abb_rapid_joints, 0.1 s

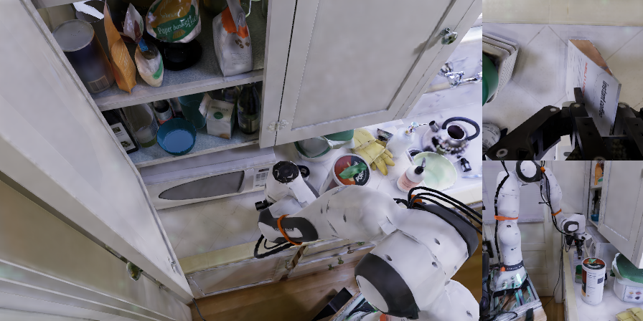R joints 1 8 -7 -145 1 157 20, 473 -47 124, 5 -2 -100, 44 90 0, 18. Camera 223 304 1314, 35 -29 -89, -64 -77 0
MoveAbsJ [1.5,8.3,-6.6,-144.7,0.8,157.0,19.6], vmax, fine, tool0;
g_MoveTo 18.1;

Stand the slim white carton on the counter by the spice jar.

MoveAbsJ [-0.3,6.3,-7.4,-147.4,0.9,157.9,17.8], vmax, fine, tool0;
g_MoveTo 0.4;
